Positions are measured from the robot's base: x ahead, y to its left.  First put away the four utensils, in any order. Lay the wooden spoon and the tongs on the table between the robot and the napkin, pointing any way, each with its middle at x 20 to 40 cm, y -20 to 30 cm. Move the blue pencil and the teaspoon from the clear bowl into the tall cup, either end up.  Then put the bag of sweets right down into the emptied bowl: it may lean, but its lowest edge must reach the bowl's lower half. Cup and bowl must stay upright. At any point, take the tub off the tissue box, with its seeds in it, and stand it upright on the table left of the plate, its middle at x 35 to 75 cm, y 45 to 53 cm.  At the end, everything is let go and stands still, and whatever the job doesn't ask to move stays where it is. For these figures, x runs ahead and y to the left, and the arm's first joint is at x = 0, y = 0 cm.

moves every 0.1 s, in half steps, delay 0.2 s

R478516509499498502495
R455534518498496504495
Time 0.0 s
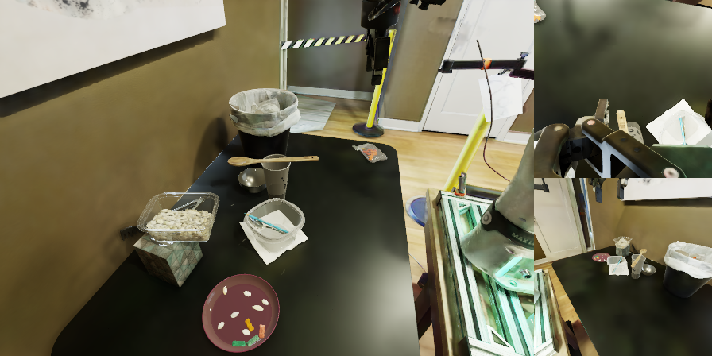C537 R564549414514599506483508402088e653472341

R417560532497490505487
R387582542494488508491
R367596552492484507483
R356602560492484507491
R349604566492484507483
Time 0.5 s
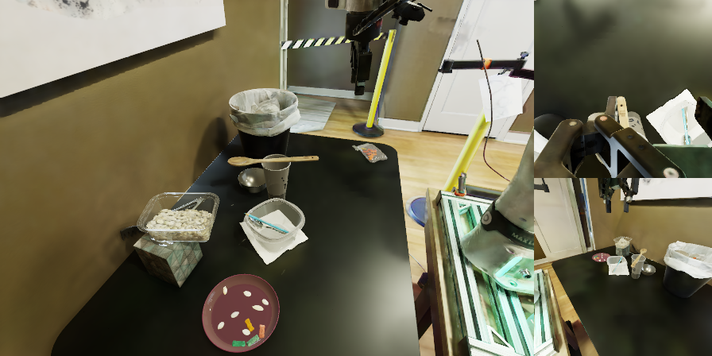C537 R553557417510599506487507401073e645470346

R346604566492484507491
R345602568492482507482
R347600569494482508490
R361590565494484508486
R375580558496486507494
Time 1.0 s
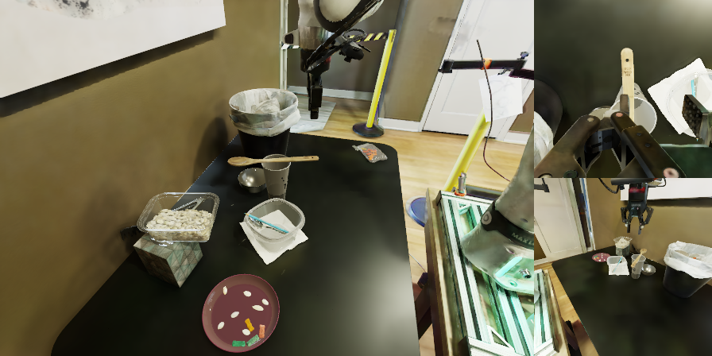C537 R528577427504600502496502400050e619471358

R414552542497490505495
R446526527498492504500
R471504514498494504500
R485492508
R491490504
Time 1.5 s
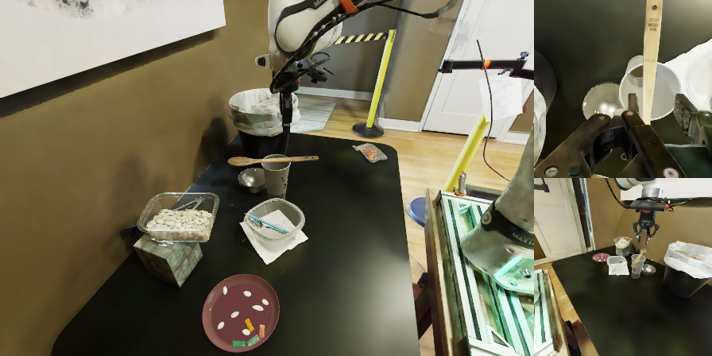C537 R511590434502600500502500400040e599479366

R496494503
hold
hold
hold
hold
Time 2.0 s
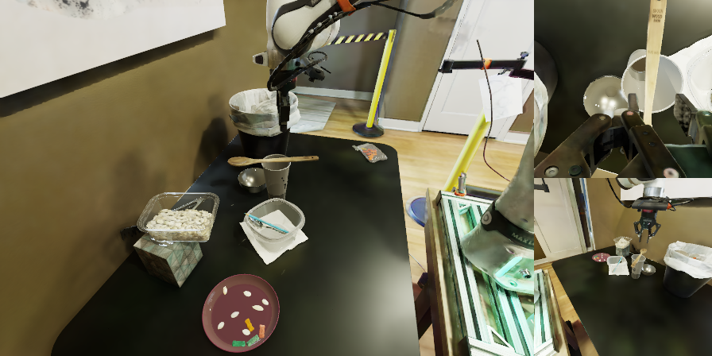C537 R509589435500600499504499400040e599479367

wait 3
R491528491
R482556487
R474584480500502500500
R464604478
R464604478
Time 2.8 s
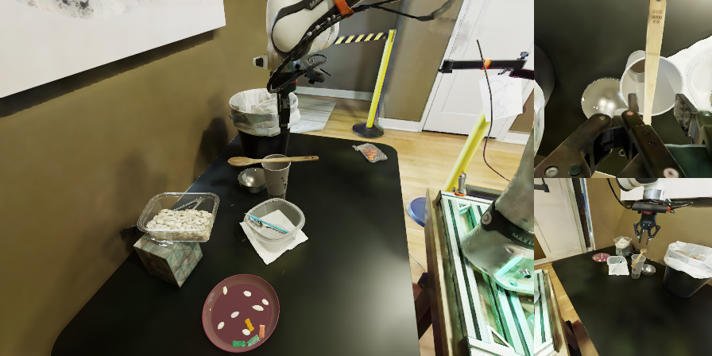C537 R509592434501600498504498400040e597480367

R468598479
R476580486
R484566492504504502500
R489552495504504502500
R491542496504504502500
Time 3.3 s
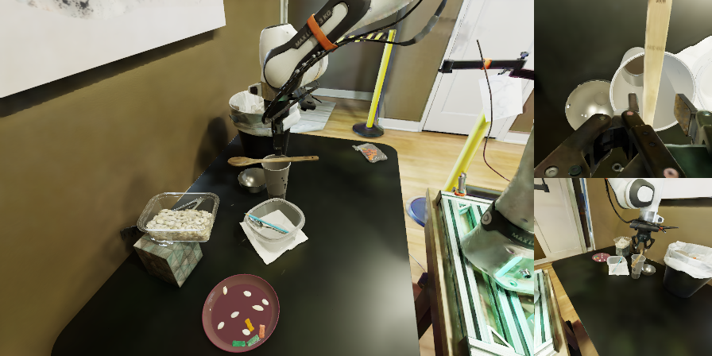C537 R505610432502600497505497400040e589486370

R489534495504504504500
R489530495504504504500
R490522493503504504500
R493516492
R493508492
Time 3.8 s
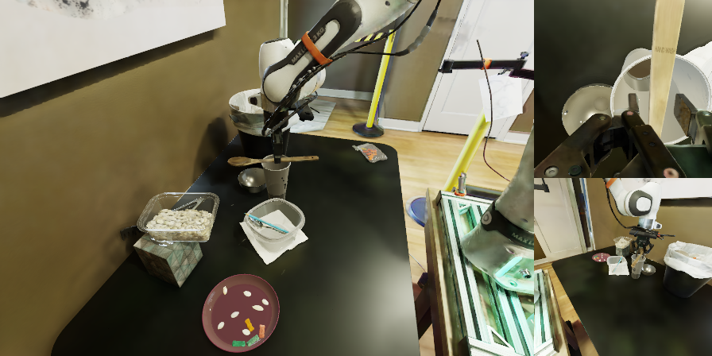C537 R504617432502600498504498400040e586489371

R493504492
R492504494503504504460
R495504493504504502460
R499504493502502501462
R502502496502502501472
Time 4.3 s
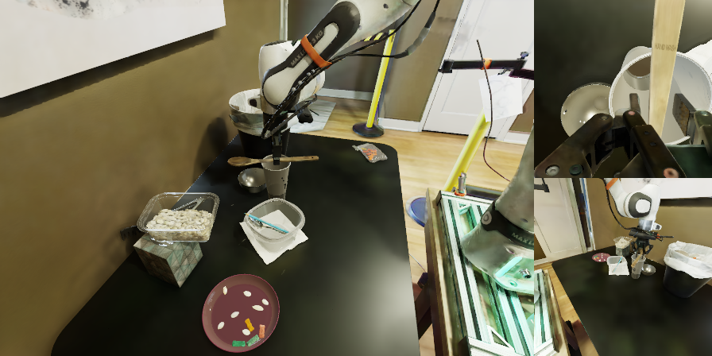C537 R503618432501600499503498400032e585490371

R503500499501500498482
R504500500501500498484
R504500500501500498484
R504500500501500498484
R504500500
R504500500
R504500500
R504500500
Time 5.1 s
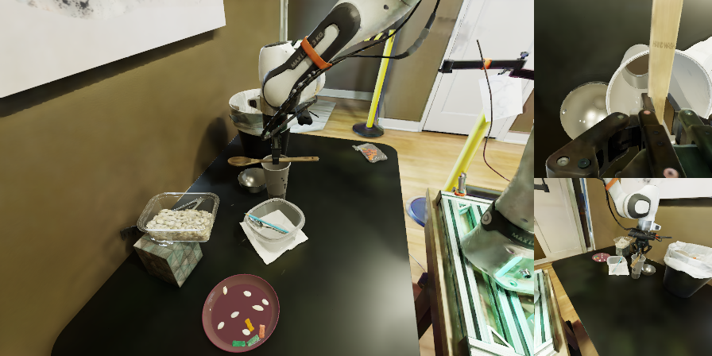C537 R503618431500600499502499400016e585489371

R504478500
R504456500
R504434500
R504414500
R504428500
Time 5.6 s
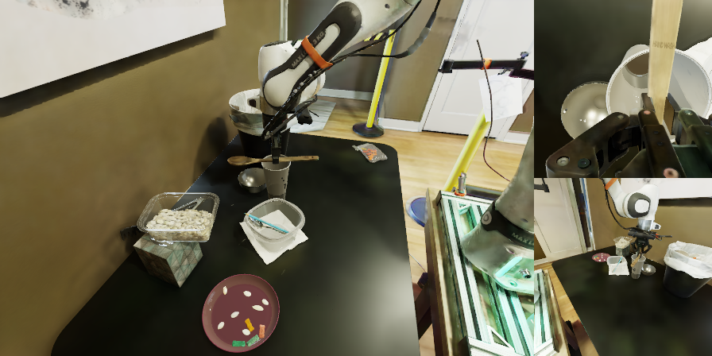C537 R503617431500600500502500400016e586489371

R504450500
R504472500
R504488500
R504492500
R502492501
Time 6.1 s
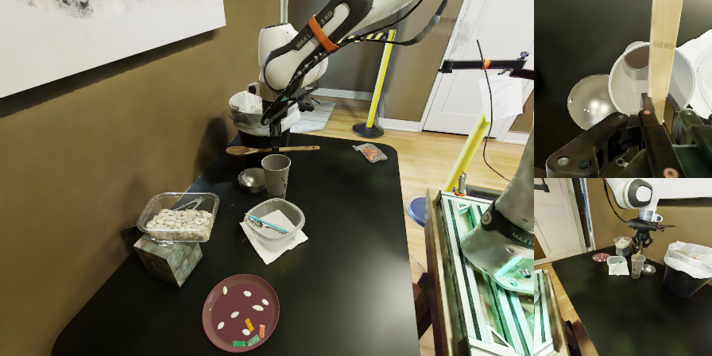C537 R503608431500600500502500400016e589485369

R501490503
R499490502
R496490503
R495494502
R495498502
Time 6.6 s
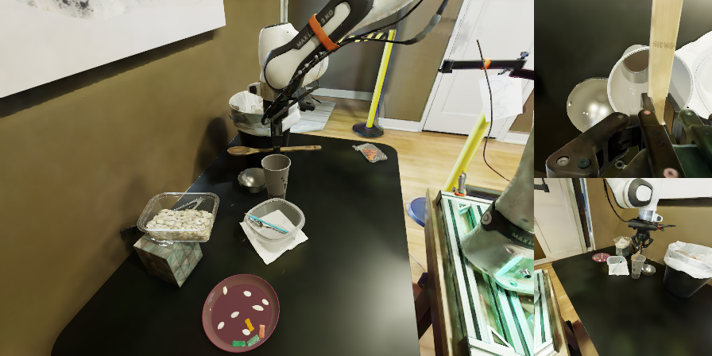C537 R504608431501600499502499400016e590485369

hold
hold
hold
hold
hold
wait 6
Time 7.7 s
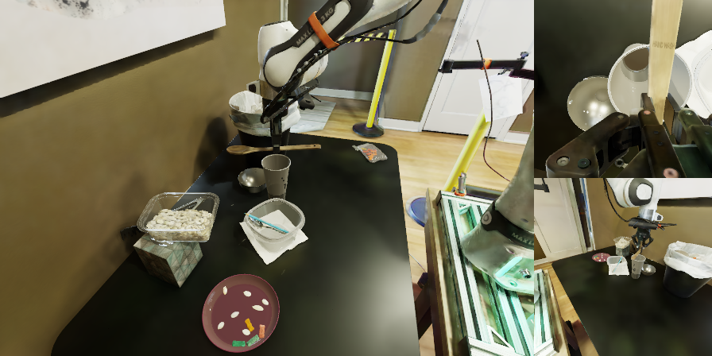C537 R504607431501600499502499400016e590485369

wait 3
R531498491499502502490
R562498479499506502490
R608498462499510502490
R645494447501514503490
R673488434503516504490
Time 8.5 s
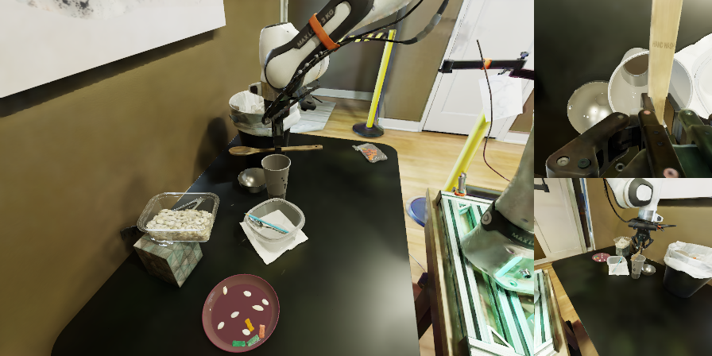C537 R507608431502600499501499400016e592484369

R688484424502518505490
R692484415501518507490
R693486413502518510490
R681516416502516510490
R670544419502514510490
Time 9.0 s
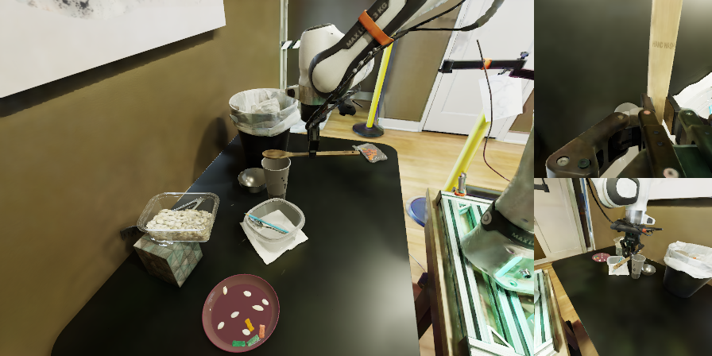C537 R535609423505600498490499401016e608475363

R629592434502510510490
R589630451503508508490
R552658468504504506490
R529676481
R514670494
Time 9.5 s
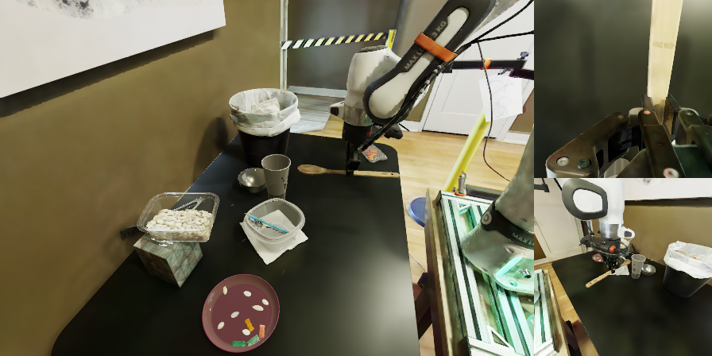C537 R560622412501600498481499402016e619472360

R511662501
R507628508
R502600514
R499568515
R496548513
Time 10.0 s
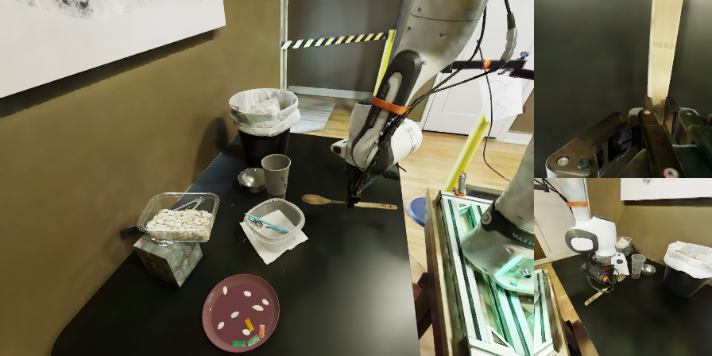C537 R564650408502600499481499402016e595483373

R497536510
R498528508
R499518506
R501508507
R501502507
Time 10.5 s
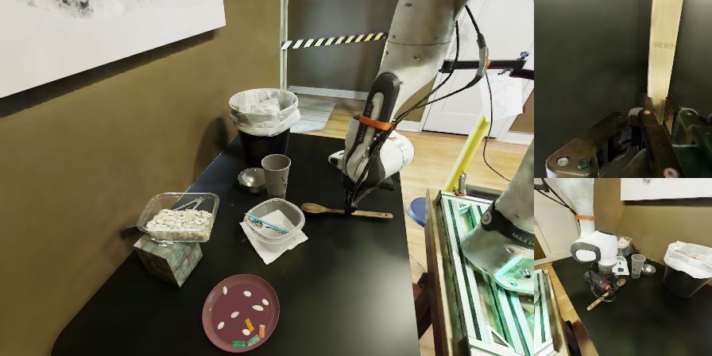C537 R563659409502600499481499402016e589491380

R502498505
R503496504503498504539
R503496504501498503539
R505496503501498503538
R506498501501500503530
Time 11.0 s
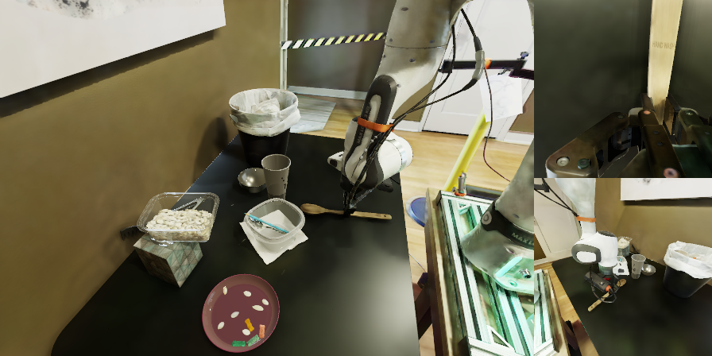C537 R563660409501600499481499402020e588492382

R504498500501500503521
R506498496500500500512
R504498496
R502498496
hold
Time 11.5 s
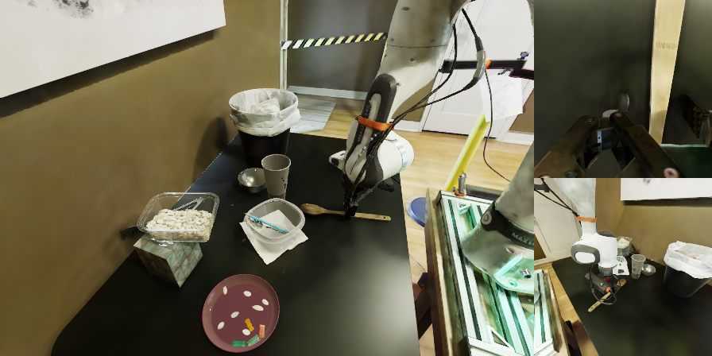C537 R563660410500600499481499402055e589492383

hold
hold
hold
hold
hold
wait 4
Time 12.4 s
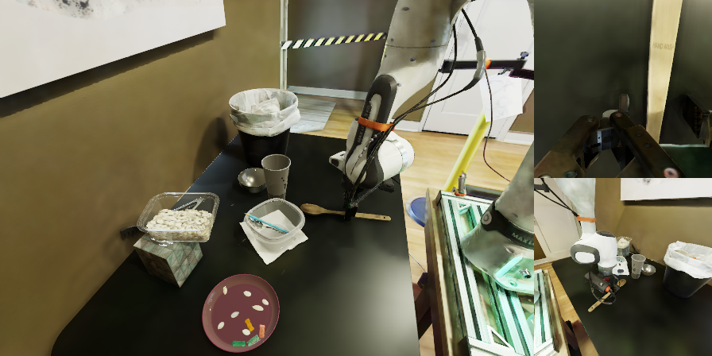C537 R563660409500600499482499402055e589492383

hold
hold
hold
hold
hold
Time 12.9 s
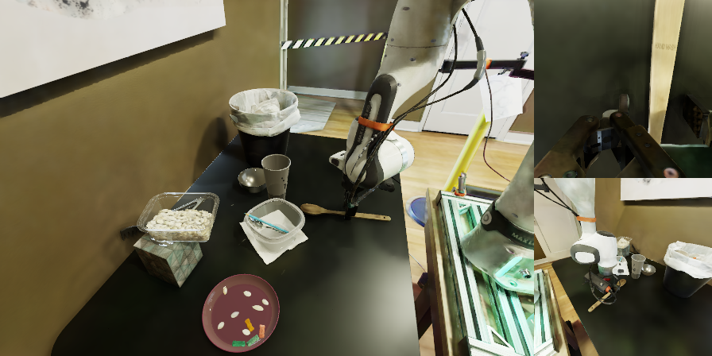C537 R564660410500600500482500402055e589491382

hold
R499468497
R499434497
R479390494
R462354488498498504500
R428344475496496507500
R406348464494494508500
R393362463494494508500
